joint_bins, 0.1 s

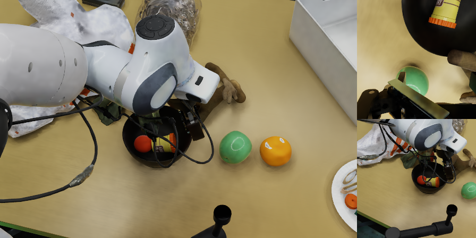R joints -17 -4 -13 -139 -13 149 37, 455 -283 129, 14 -20 -97, 85 53 2, 83. Camera -236 -450 1124, 56 17 -81, 28 -96 0

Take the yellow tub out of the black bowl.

129 125 132 125 128 124 140 255
